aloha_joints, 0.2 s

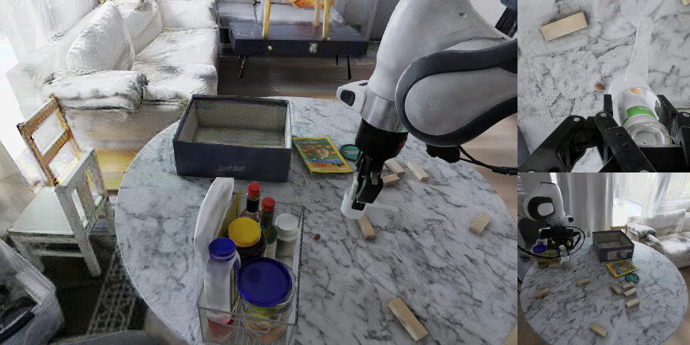R joints -13 13 14 -118 -4 134 -37, 591 11 180, 2 0 -100, -64 77 -2, 46. Camera 370 459 596, 58 -51 -63, -62 -78 6
[-0.219, 0.225, 0.245, -2.064, -0.067, 2.337, -0.645, 0.52]

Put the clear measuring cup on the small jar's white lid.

[-0.187, 0.351, 0.314, -1.817, -0.112, 2.174, -0.923, 0.06]
